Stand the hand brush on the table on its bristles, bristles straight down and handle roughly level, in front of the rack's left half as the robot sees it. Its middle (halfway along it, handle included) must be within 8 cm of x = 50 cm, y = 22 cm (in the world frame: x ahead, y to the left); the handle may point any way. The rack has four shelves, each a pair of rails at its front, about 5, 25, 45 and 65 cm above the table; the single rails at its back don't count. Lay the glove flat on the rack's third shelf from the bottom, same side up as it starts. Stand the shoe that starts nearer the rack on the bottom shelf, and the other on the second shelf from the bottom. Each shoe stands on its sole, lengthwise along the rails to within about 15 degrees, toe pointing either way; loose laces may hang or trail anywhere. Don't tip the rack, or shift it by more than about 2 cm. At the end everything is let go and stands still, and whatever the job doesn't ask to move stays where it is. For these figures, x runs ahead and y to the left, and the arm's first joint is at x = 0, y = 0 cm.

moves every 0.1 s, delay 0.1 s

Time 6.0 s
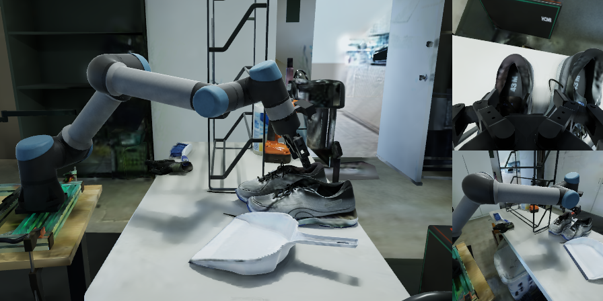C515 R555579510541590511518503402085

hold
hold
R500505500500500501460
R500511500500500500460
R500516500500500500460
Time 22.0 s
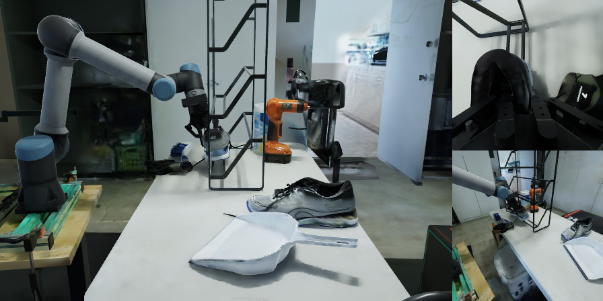C515 R481584582522588458403524498009

R501503498500501500514
R501502498500501500513
R500502498500501500513
R500501498500500500513
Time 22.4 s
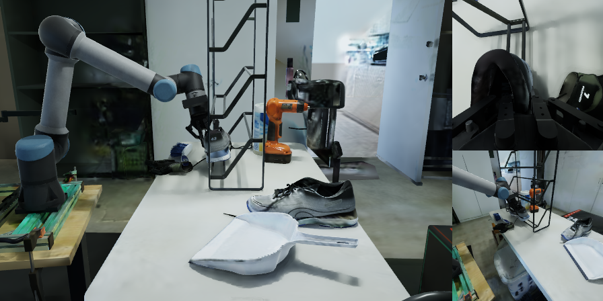C515 R482585582522588458403524499012

R500501499500500500507
hold
hold
hold
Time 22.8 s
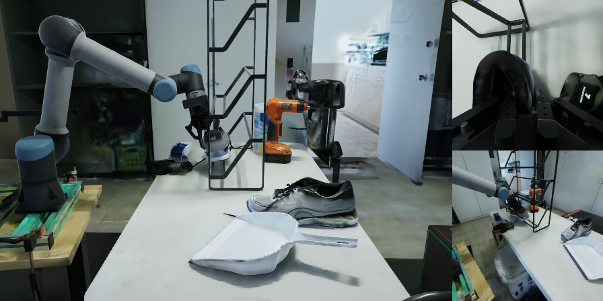C515 R482585582523588458403524499022

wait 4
R505498500498501495518
R511496500496501491518
R513492499490501487526
R512489499484501485526
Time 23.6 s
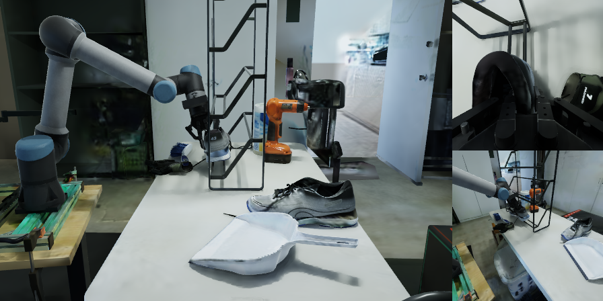C515 R483585581525586456404527499027

R509486498479501485515
R505483498474501485508
R502482498472501486500
R501481498470501486500
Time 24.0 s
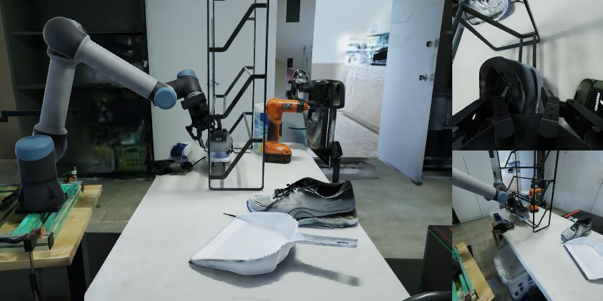C515 R485582580534575443408538494048

R499480499470501487500
R499479499470500487500
R491478500475500489500
R483476501481500492500
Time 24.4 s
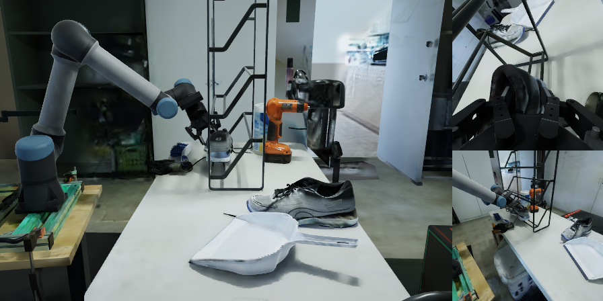C515 R485578579541554427412546485048

R474475501487500494500
R467474502493500497500
R465471496496498499500
R464467491498495501500
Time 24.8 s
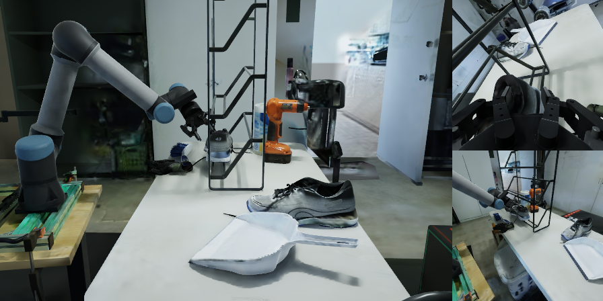C515 R480573579544542421415548479048

R468462475498489506500
R473457461498483510500
R477454448498478513500
R479451439498475515500
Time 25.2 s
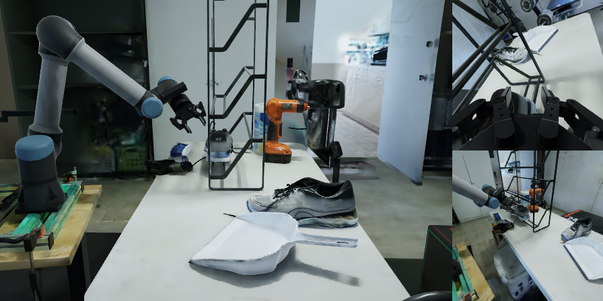C515 R473565574547543423414543472048

R481449434498473515500
R481448432497471516500
R481448431497471516500
R481448431497470516500
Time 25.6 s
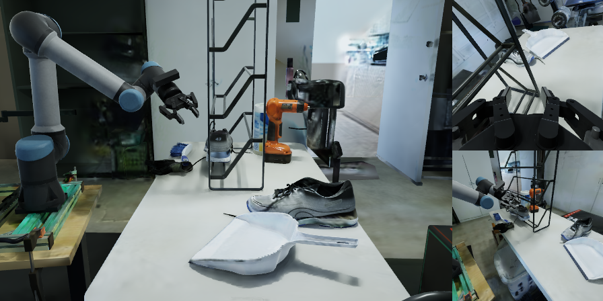C515 R468554558556550434417531453048

R481448431497471516500
R480448431497471516500
R480448432497471516500
R479448432497471516500
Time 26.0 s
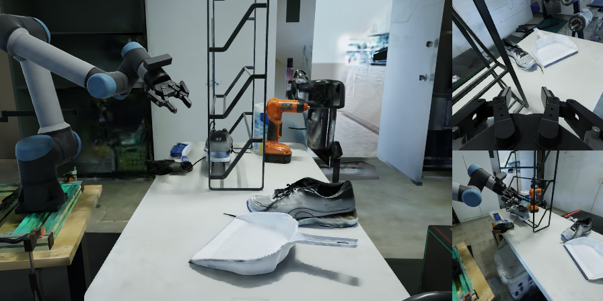C515 R464542541563558448428518433048

R479448432497471516500
R479447432497471516500
R479447431497471516500
R484458448498478512500
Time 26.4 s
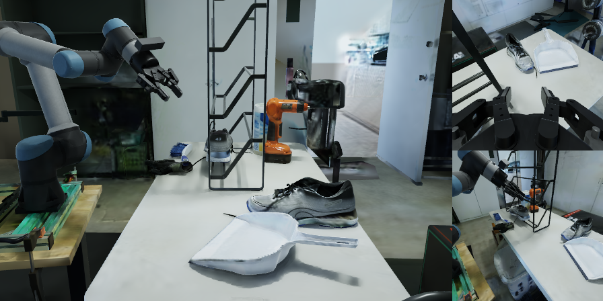C515 R460531525565566462444507417048

R484458448498478512500
R488468464499485508500
R491477475499489505500
R494485486499494503500
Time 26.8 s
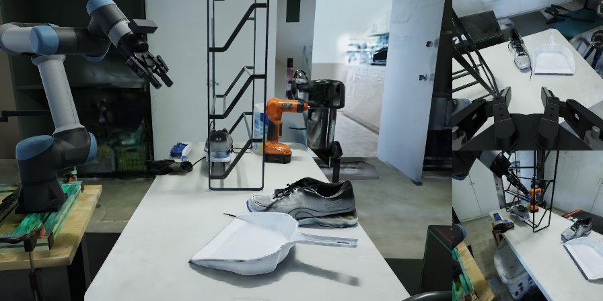C515 R457522512563572473460501409048

R497491493500497501500
R499494497
R500496498
R500497499
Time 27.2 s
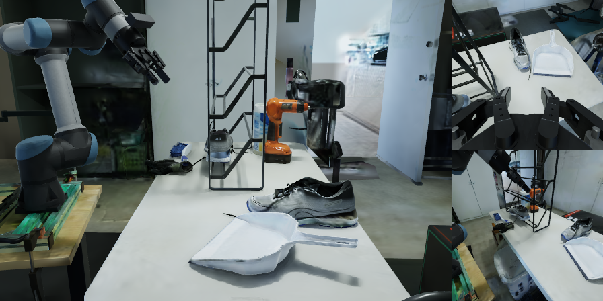C515 R456520510563573475463500407048

hold
hold
hold
hold
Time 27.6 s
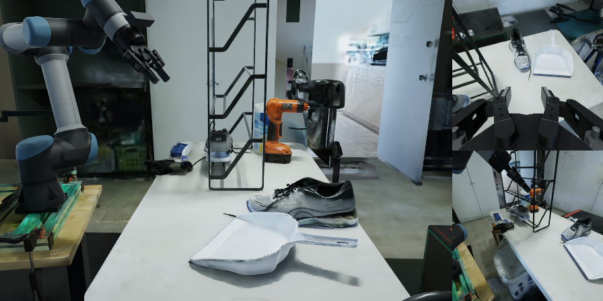C515 R456519509563573475463500407048

hold
R502500499
R508497495500499500500
R519494489500498501500
R532490481501496502500
R546487473501494503500
R561487466502492504500
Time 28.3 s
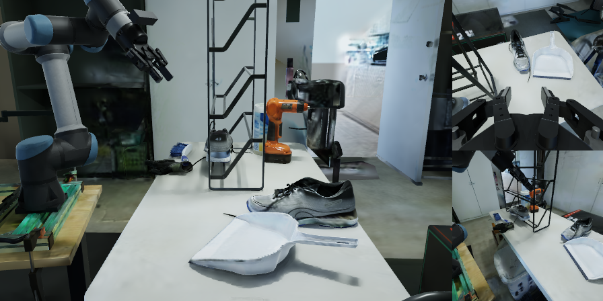C515 R459518507563574476464500407048

R574489459502491505500
R587495453503489505500
R599503449503488506500
R608513447504487506500
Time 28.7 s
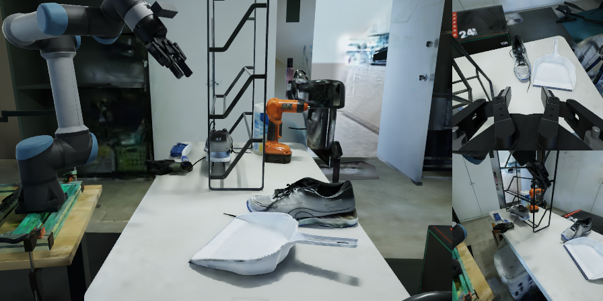C515 R473515499562576481469501405048

R616526446504487507500
R591524460503490505500
R594535462503489505500
R596547465503489505500
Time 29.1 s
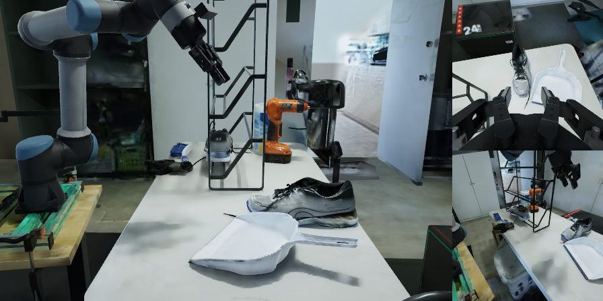C515 R499518485560580489479502402048

R604561465504488506500
R583553474503490505500
R585563477504489505500
R584573482504489505500
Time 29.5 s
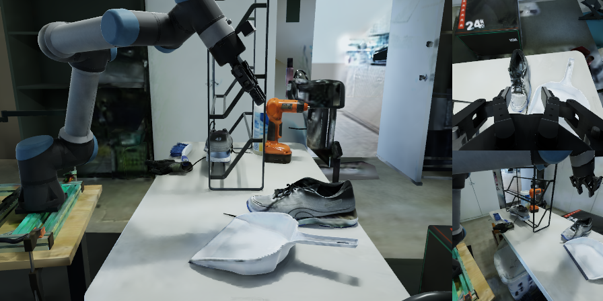C515 R523530476556583497488504401048

R587585485504488505500
R586595489504488505500
R565576494503491504500
R559578499503491504500
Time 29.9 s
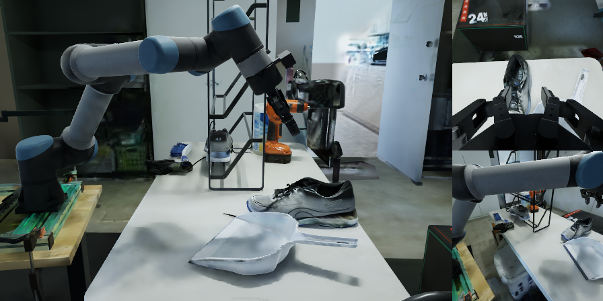C515 R544548471553585504497507400048

R551577503502492504500
R548578506502492504500
R542574508502492503500
R534565508502493503500
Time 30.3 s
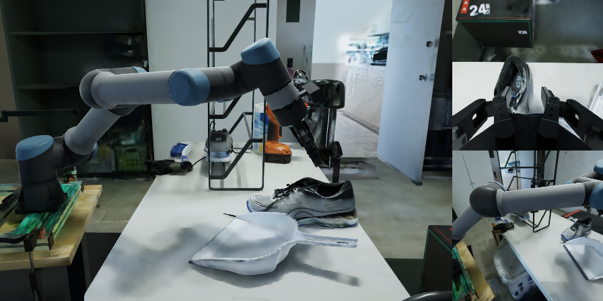C515 R555564471550586508502508400048

R525549508502495502500
R516533507501496502500
R509520505
R505512504
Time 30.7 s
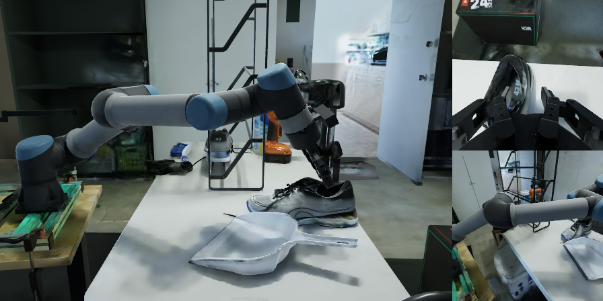C515 R563578472548587512507510401048

R503507504
R502505503
R501503503
R501502502
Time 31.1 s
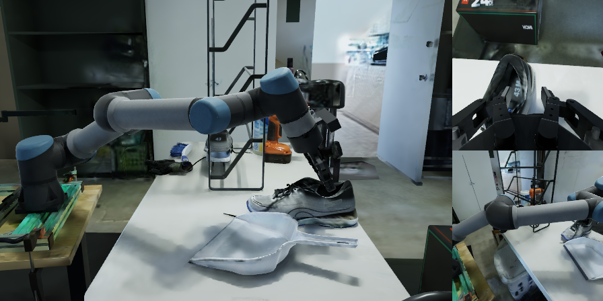C515 R564580472547587513508510401048

hold
hold
hold
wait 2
R499504500500501500488
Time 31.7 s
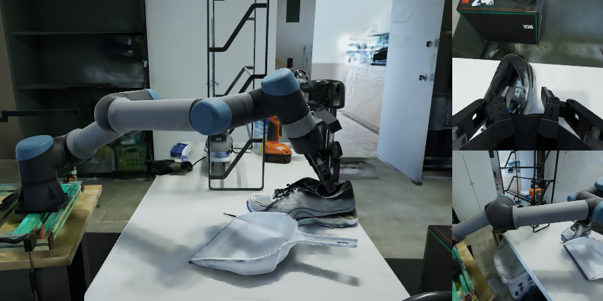C515 R564581473547587513509510401048

R500510500500500500488
R500514500500500499488
R501516500
R501516501
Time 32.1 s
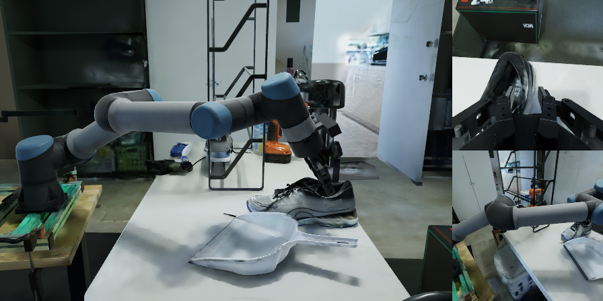C515 R564583473547587513508511401038

R502516501
R503516501
R505516502
R507516502
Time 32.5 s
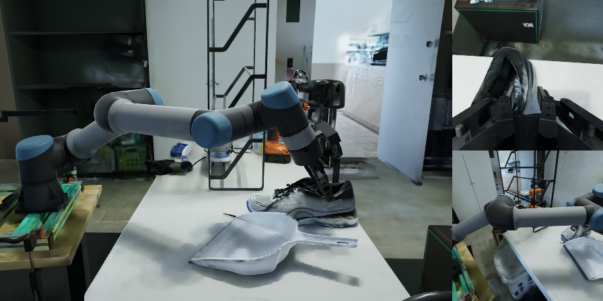C515 R565588473547587513509510401036

R508519502
R509520502
R510521502
R509519502
